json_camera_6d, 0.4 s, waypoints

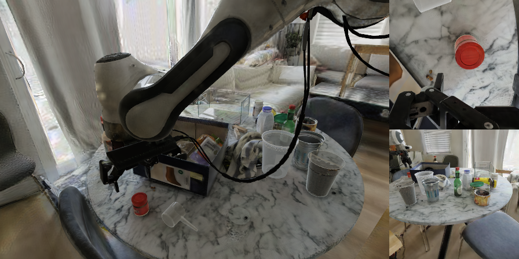R -170 150 613, -3 86 52, -80 29 -52, 88. Camera 507, -3 -89 -46
{"arm": {"position": [-0.170, 0.150, 0.613], "rotation": [0.594, 0.428, -0.681, -0.804, 0.288, -0.520], "gripper": 0.088}}

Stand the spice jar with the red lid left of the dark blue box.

{"arm": {"position": [-0.160, 0.146, 0.606], "rotation": [0.603, 0.407, -0.686, -0.798, 0.295, -0.526], "gripper": 0.088}}
